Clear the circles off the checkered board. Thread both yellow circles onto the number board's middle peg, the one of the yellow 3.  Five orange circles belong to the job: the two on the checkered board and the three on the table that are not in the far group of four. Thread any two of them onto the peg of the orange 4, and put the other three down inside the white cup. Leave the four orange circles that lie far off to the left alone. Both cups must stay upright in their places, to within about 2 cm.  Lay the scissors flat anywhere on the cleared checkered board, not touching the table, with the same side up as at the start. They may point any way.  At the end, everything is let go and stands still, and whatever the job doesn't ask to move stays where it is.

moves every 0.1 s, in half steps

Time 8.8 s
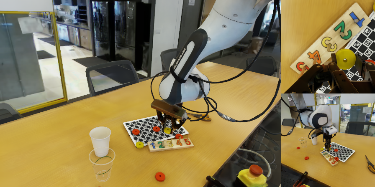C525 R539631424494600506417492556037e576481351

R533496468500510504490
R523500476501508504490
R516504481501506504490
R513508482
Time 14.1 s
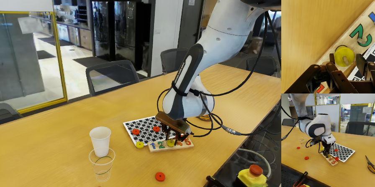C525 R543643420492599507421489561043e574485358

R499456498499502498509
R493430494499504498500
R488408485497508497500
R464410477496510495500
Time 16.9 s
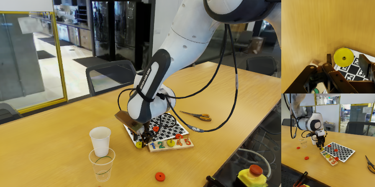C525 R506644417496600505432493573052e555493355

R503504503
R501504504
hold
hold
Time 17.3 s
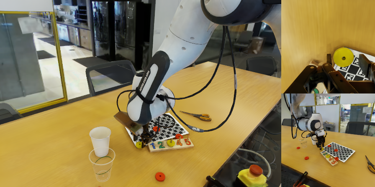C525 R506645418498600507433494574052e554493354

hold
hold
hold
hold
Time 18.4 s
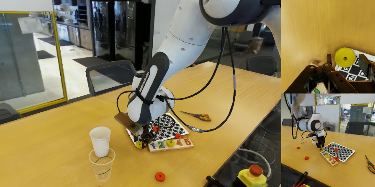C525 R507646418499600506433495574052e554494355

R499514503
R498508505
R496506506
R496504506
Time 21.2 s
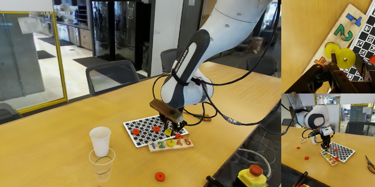C525 R540630421494599509431489571037e575479348

R534508487501500504490
R525508488
R515510490
R509514490
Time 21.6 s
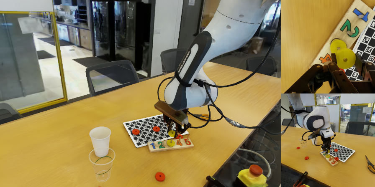C525 R544632420493599510431488571037e576479348

R503518492
R502520493
R502518495
R503512497
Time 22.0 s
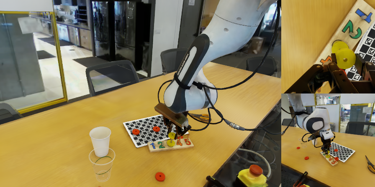C525 R544634420493599510430488571037e575480350

R501506497
hold
hold
hold
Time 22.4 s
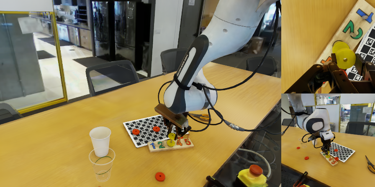C525 R544635419492599510431488571037e575481350

R502502499
R501504497
R502508499
R502510499
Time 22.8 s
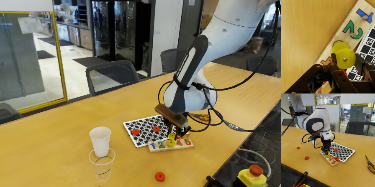C525 R544635419492599510431488571037e575481351

R502514499
R500516500
R500514500
R498510501
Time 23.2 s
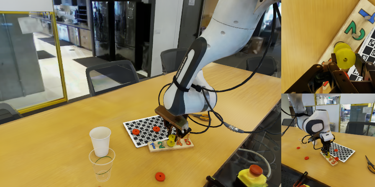C525 R544637419492599510431488571037e575482352

R499506503
hold
hold
hold
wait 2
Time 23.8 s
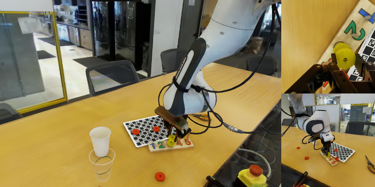C525 R544637419492599510431487571037e574482352

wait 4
R500502500
R499504503
R497506503
R498508505
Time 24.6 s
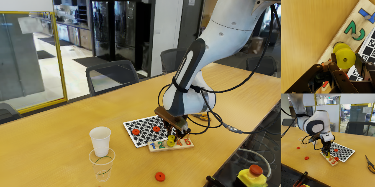C525 R544638420492599510431488571037e574482353

R497506503500500500515
R499504503500500500515
R496484489500500500515
R495466474497500499509
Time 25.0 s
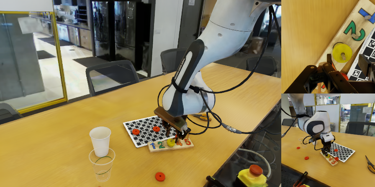C525 R543638420492599510431488571052e574483353

R485462448
R477460421494502496500
R472470397492504495500
R471478385492504495500
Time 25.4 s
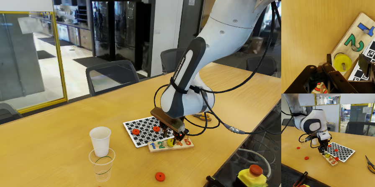C525 R539636413493599508430489571052e573481349

R476484385493504494500
R479492388493504494500
R480496392493506494500
R480498396493506494500
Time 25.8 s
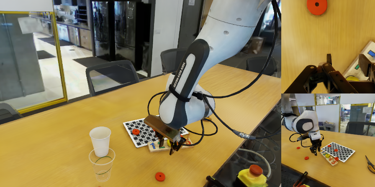C525 R533638398495600504430494572052e570479343

R479502399493506494500
R478504403495506493500
R481504411496506495500
R489502431496504495500
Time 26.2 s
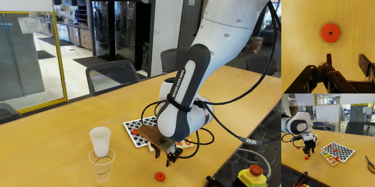C525 R528640385498600501431498572052e567479340

R494506445
R496508455
R494512457
R494514462499506498500
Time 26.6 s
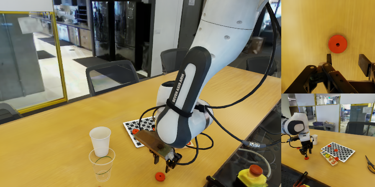C525 R527641379499600500431499572052e566479339

R494514466
R496512474
R499514479
R500516483
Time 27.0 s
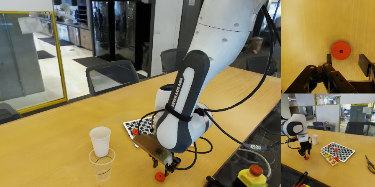C525 R526643377499600499431500573052e564480339

R501518487
R501520487
R501514491
R502508493
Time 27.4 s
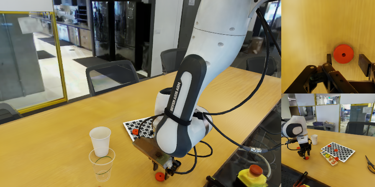C525 R527646376499600499431500573052e562481340

R500504496
R499500496
R499500496
R499500496
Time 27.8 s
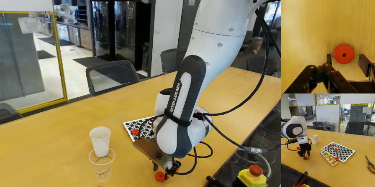C525 R527646376499600500432500573052e562481340

R499500496
R500500496
R500500496
R500500496
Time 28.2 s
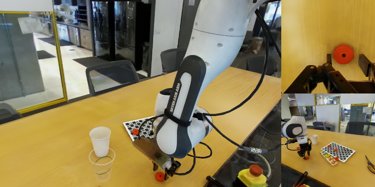C525 R526646376499600500433500574052e562481340

R500500496
hold
hold
hold
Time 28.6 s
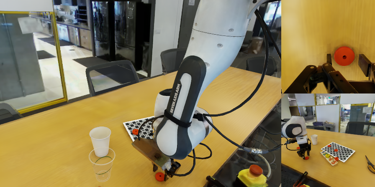C525 R526646375499600500433500574052e562481340

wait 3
R501510502
R498520501
R498522501
R497520499
R494514500
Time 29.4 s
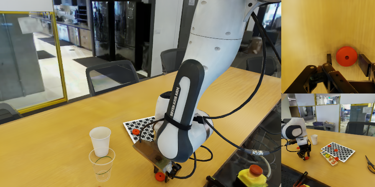C525 R527648375500600500433500574052e560482341

R492508501
R490504502
R488504502
R488504502
R490504502
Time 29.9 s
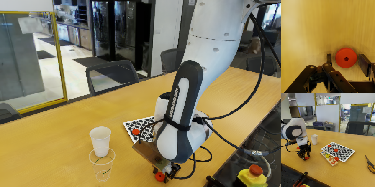C525 R526648375499600500433499574052e559483342

R496504501500500500460
R501504502500500500460
R503502501500500500460
R501500502500500500461
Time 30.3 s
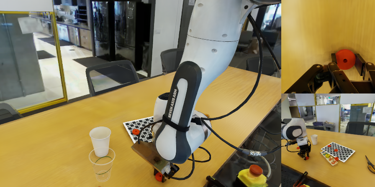C525 R526649375499600500433499574037e559483342

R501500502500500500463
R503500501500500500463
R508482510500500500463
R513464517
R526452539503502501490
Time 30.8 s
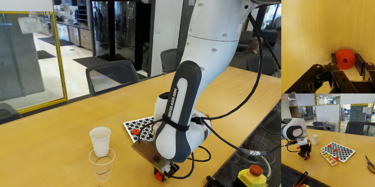C525 R526648377499600501434499575037e560483342

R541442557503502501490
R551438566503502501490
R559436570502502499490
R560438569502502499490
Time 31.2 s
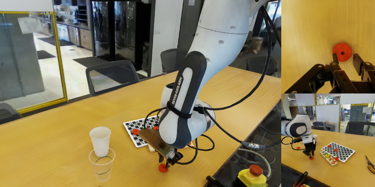C525 R532643388498600504437496578029e565480342

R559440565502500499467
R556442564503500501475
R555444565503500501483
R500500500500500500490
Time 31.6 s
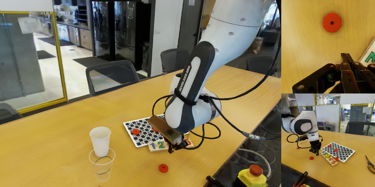C525 R539637399497600507440493580002e571478342

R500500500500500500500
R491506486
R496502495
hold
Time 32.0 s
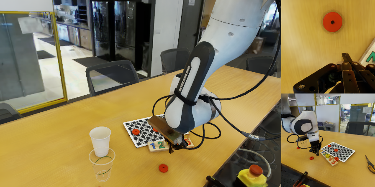C525 R539638398498600507439493579000e571478342

R497496499
R497496499
R484500480498502501540
R472504461496502500540
R461510447493502498540
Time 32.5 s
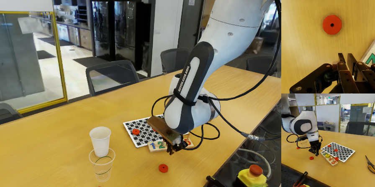C525 R538638397497600506440493580013e570478342

R459514436490502497540
R466516438490502495530
R476520449490502495521
R485520461492502497512
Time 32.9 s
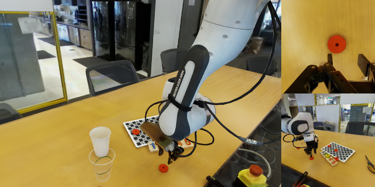C525 R532640390498600504440496580050e567479341

R489520470492502497500
R491518476495502498500
R491516482
R493516488
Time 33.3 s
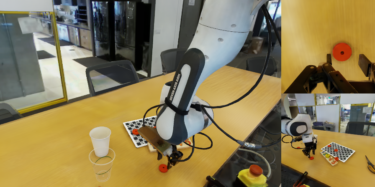C525 R531643386499600501441498581052e565480342

R493518494
R495520498
R497518499
R498512501
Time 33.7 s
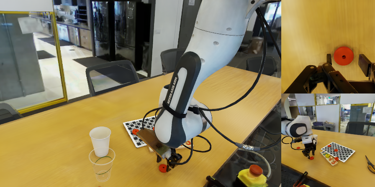C525 R530645385499600501441499581052e563482343

R498506501
R499502503
hold
hold
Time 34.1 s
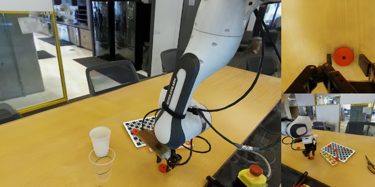C525 R530646385499600501441499581052e562482343

hold
hold
hold
hold
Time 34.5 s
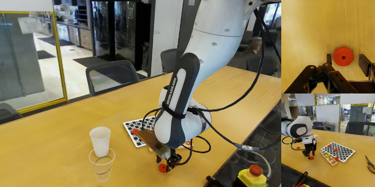C525 R530646385499600501441499581052e562482344

R500510500
R501520502
R503522501
R503520501
R501512502
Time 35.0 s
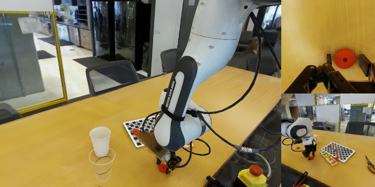C525 R530648385499600501442499581052e561484345

R501506502
hold
hold
hold
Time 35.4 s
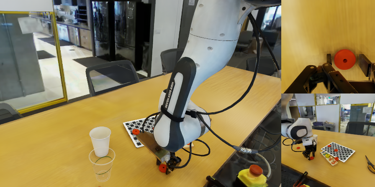C525 R530649385499600501442499581052e561484346

hold
R501500502499498498460
R500502500499498498460
R500502500499500498460
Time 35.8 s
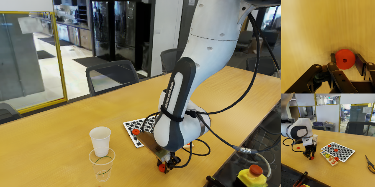C525 R530649386499600501441499581038e561484346

R502502499499500498461
R502502499499500498464
R502502499499500498464
R507484506499500498464
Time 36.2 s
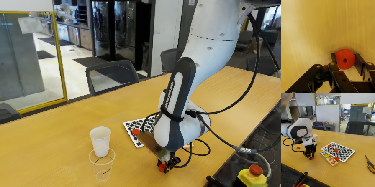C525 R530649386499600501441498581037e561484346

R511466513
R525452531502500499490
R535438547503500501490
R541432553505498502490
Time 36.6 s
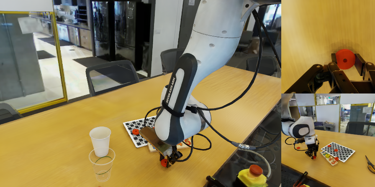C525 R533646390500600502442498581037e562483345

R547430557
R550432558505498502490
R550436554503500503490
R552436557503500503490
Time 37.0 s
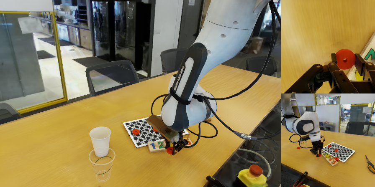C525 R540638402499600506442494581037e569479343

R552436557503500503490
R550438558505498502490
R549442556505498502490
R544448549503498503490
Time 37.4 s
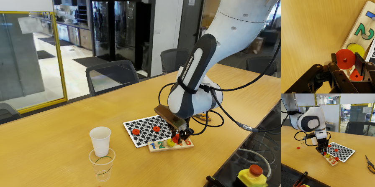C525 R547632412498600509443491581037e574477343

R536458538
R529474532503498503490
R523488526
R519498521
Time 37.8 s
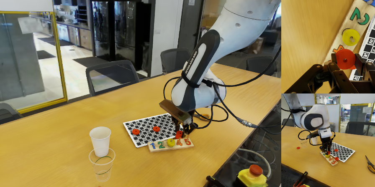C525 R552629418498599511442490581037e577477343

R514504520
R509506518
R503512514
R498516511
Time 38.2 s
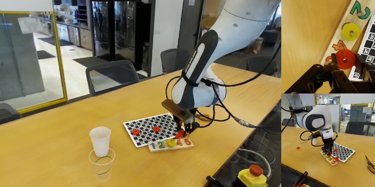C525 R554630420498599510442490581037e577478345

R497518508
R497520508
R497514508
R497508508
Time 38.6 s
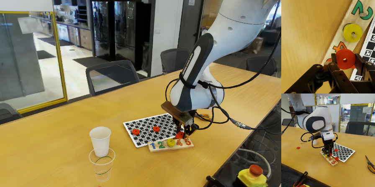C525 R554633420498599510442491581037e575479347

R497502508
R496498506
R498496505
R499498503
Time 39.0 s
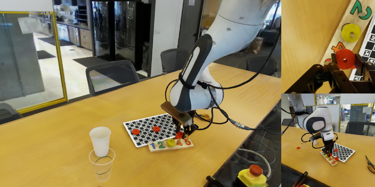C525 R554633421497599511442490581037e575479348

hold
hold
hold
hold
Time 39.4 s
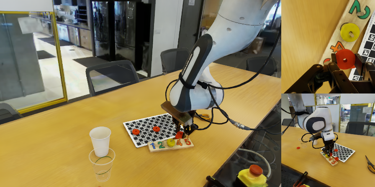C525 R554633421497599511442489581037e575479348

hold
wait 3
R499502496
R499504498
R497508499
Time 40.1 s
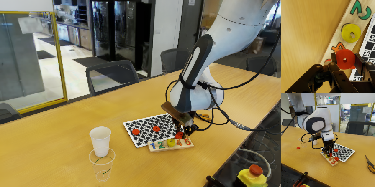C525 R554634421497599511442489581037e575479348

R498512501
R499516503
R501514504
R501512504
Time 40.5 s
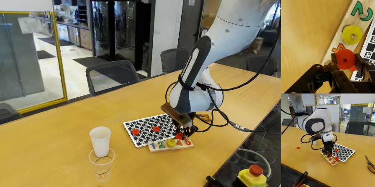C525 R553635420497599511442489581037e575480349

R502508506
R500504504
R500504504
R500504504
R500504504
R500504504
R500504504
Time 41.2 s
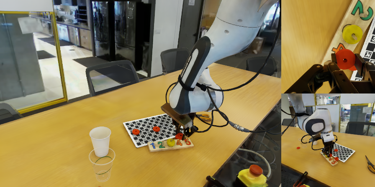C525 R554635421497599511442489581037e575480349

R499504503
hold
hold
hold
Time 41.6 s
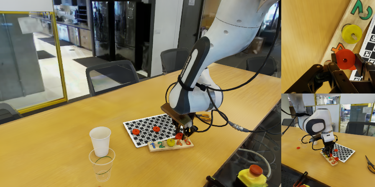C525 R553635421497599512442489581037e574480350

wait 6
R499490498
R500478496
R500468500491500499490
R502460506480500499490
R502458506483500500490
R503458507490500502490
